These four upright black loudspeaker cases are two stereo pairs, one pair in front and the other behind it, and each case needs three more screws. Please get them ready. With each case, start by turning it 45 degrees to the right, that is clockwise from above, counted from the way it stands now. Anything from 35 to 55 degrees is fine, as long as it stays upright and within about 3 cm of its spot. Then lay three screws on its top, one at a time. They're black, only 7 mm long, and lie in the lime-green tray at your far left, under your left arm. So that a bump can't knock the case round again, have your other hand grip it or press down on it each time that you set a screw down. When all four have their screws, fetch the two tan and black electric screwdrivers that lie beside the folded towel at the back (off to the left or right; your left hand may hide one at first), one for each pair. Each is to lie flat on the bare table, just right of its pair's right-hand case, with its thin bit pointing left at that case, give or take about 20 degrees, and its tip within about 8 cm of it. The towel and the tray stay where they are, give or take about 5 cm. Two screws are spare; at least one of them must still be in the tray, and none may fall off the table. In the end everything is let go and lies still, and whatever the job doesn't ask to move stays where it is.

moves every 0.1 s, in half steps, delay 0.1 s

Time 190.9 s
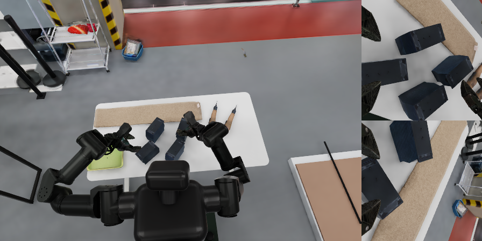C561 R504816418461572557582499557069e568790325 L434805383545582536562500421069e364751295

R554516531494526499500 L485486504
R556514531494526499500 L485486504500498500500
R556514531496526499500 L485484506500496500500
R555516533496526499500 L485484504
R556520531494526499500 L483484503
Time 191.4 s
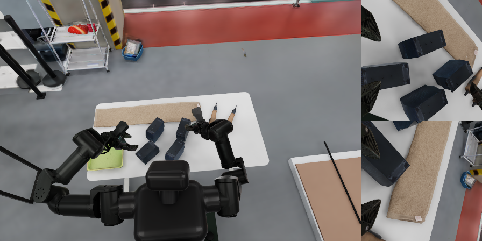C561 R520820427477575562593499536069e565790326 L430802384544582536563500422069e362747294

R554520531494526501500 L483486503500496500500
R551518533496524501500 L483486503
R553520533496526501500e498494512 L483486503e494478497
R554522531494526499500e504490515 L485486504498498500500e494476499
R558526532494524499500 L484488501
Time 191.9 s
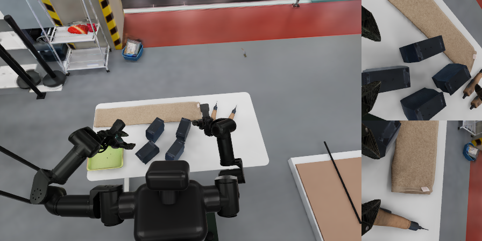C561 R534825435492578562599500513069e562789329 L427799384544582537565500424069e361744293

R559524534496524499500 L483486503500498502500
R560526532494526499500 L485486504
R550528531494524501500 L487484504500496500500
R545528532496522501500e514484516 L483484503
R527518519498514502500e525486510 L487490504
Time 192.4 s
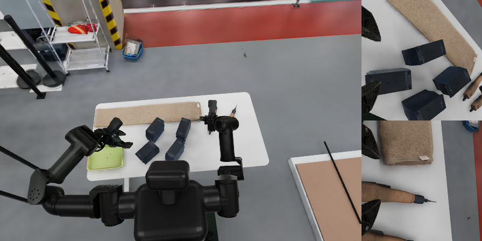C561 R546831443504580560600501493069e562787332 L423796384542583537566500425069e361741293

R529522511496512497500 L491492503
R528526515496514497500 L491492503
R524524516498512500500 L489490502
R509516510498506502500e511490508 L491492505
R505516507498506500500e511492506 L493494503
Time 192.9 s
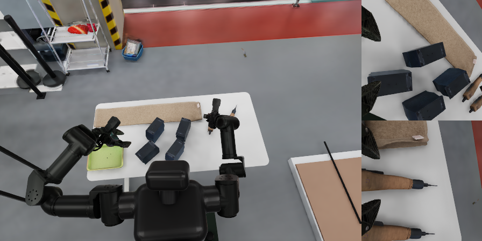C561 R552836447509581558599501483069e564784335 L422794384542583537566500425069e360739292

R515518507498508498500 L493496503500498500500
R510518504498506500500 L493496503
R508514503498506500500 L496496501e498486500
R501512504 L496496501e498486500
R495514503 L494496501
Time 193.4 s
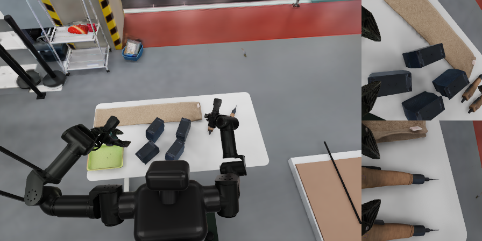C561 R556839448513582556597500477069e564783336 L421793385542583537567500426069e360738292

R495516503 L496496501500498500500
R496514501 L496496501
R496506499 L495498503
hold
hold
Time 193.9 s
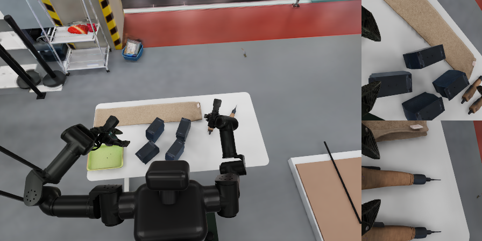C561 R555841449513582556597500477069e564783336 L420793385542583538567500426069e360737292

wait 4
R495512503
R491524507
R491530507
R495528505
R499522506
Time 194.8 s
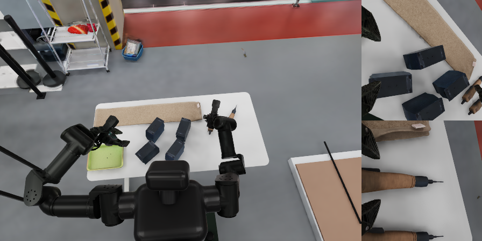C561 R554846450513582556597500477069e563783337 L420793385542583538567500426069e360737292

R497518504
R497510504
R498510502
R499512504
R500514502e509492506
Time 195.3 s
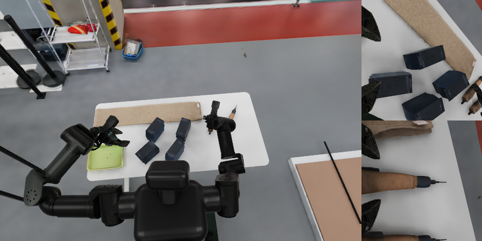C561 R554850451513582556597500477069e563782337 L420793385542583538567500426069e360737292

R500514502e511492506
R512510502
R510504502
R508498501
R508498501
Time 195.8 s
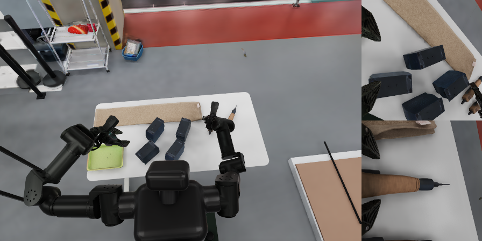C561 R553852451513582556597500477069e564782338 L420793385542583538567500426069e360737292

R508500501
R506500501
hold
hold
hold
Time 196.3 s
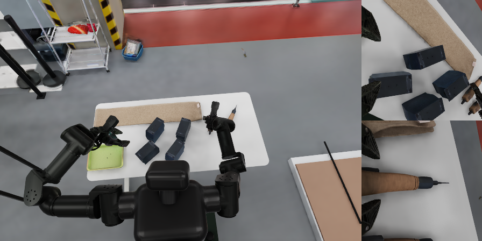C561 R554852451513582556597500477069e564782338 L420793385542583538567500426069e360737292

R500500500500500500460
R500500500500500500460
R500500500500500500460
R496500499500500500460
R496500499500500500460
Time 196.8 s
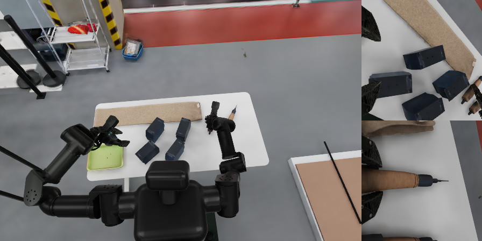C561 R554852451513582556597500477043e564782338 L420793385542583538567500426069e360737292

R496500499500500500460
R496500499500500500460
hold
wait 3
R497480495
R497462493
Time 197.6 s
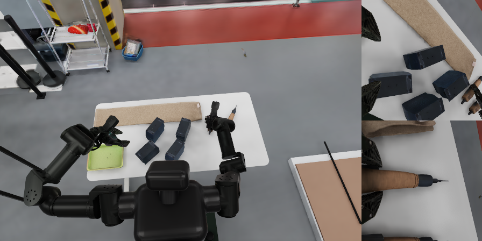C561 R554851450514582555597499477043e566781338 L420793385542583538567500426069e360737292

R515446496502492502490
R536444494502484500490
R561456484503476496490
R561470474502468498490
R553482460501464496490
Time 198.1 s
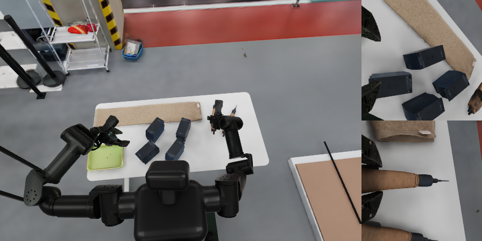C561 R558841446500582557600502497043e577779333 L420793385542583538567500426069e360737292

R544486455501464496490
R536488453501464496490
R536490451503464494490
R530488452503464494490
R527492450501464496490
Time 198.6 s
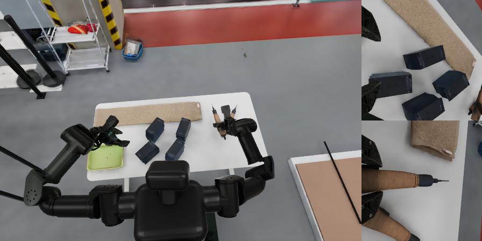C561 R563839432480582554595502532043e596770324 L420793385542583538567500426069e360737292

R522492453501464496490
R524494453503466494490
R516496452503464496490
R514498450501464496490
R514498452501464496490
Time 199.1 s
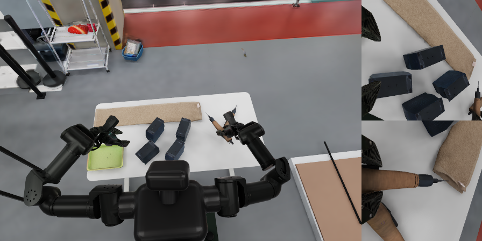C561 R563838419463582544578501562043e608760316 L420793385542583538567500426069e360737292

R512496451501464496490
R510498451501464496490
R506498452502464498490e516478478
R504500452502464498490e513484482
R502500454501464496490
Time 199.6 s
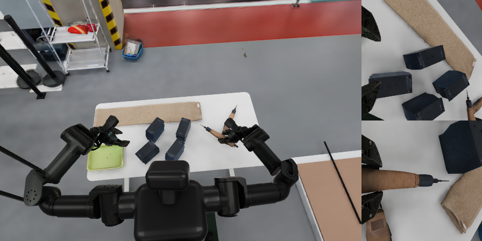C561 R561839405450581529551501586043e613753311 L420793385542583538567500426069e360737292

R499500455501464496490
R495502455500464498490
R491504454502464498490
R489506456502464498490
R481510456500464498490
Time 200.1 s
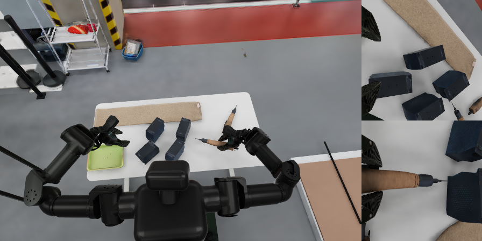C561 R557840392443581510518501598043e614752309 L420793385542583538567500426069e360737292

R472512463500464498490
R476502484502478500490
R478506496502486500490
R478512498502484498490
R468512495502482502490
